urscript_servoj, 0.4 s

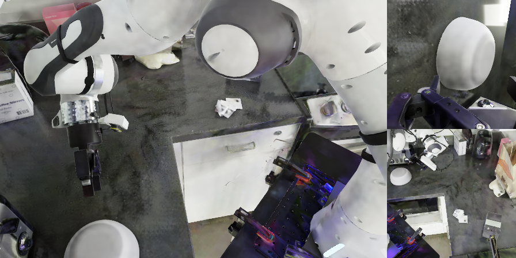R joints 17 47 -4 -88 42 95 -58, 506 293 97, -60 51 -62, -48 39 79, 88. Camera 115 420 715, 40 -52 -75, -80 -61 0
servoj([0.2887, 0.8169, -0.0681, -1.5314, 0.7381, 1.6618, -1.0042])
rq_move(0)

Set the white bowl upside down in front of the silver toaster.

halt
